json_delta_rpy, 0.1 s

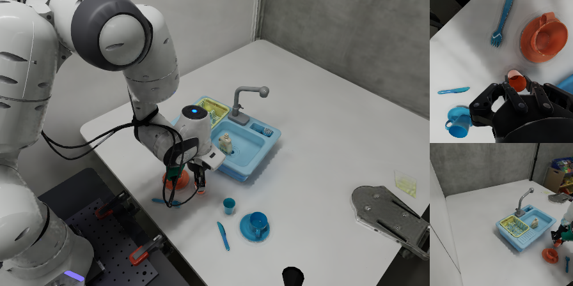R 452 3 43, 0 0 -100, 58 82 -1, 41. Camera 98 -436 878, 47 48 -74, 72 -69 1

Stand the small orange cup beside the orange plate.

{"arm": {"grip": 0.66}}
